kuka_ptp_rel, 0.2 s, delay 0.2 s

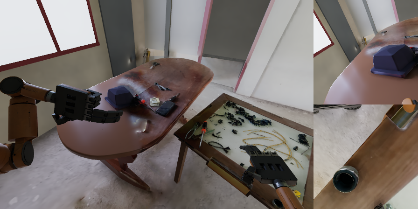R joints 68 -79 56 89 -95 -68 -73, 455 -497 26, 0 0 -100, -71 71 0, 150, tips -94 -48 166, -183 -206 116, -160 -230 112, -37 -90 42, -19 -109 35. L joints -111 -68 -134 95 -97 -118 -51, 630 314 305, 85 0 -53, 16 -95 27, 151, tips -94 46 167, -183 208 115, -160 232 110, -37 91 42, -19 109 35. Torso joints 500. Base. Camera 91 -2 740, 80 0 -60, 2 -100 1

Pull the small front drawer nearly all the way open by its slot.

R: PTP_REL {A1 -0.39, A2 -1.26, A3 -1.02, A4 -0.03, A5 -1.10, A6 -1.09, A7 -0.45}
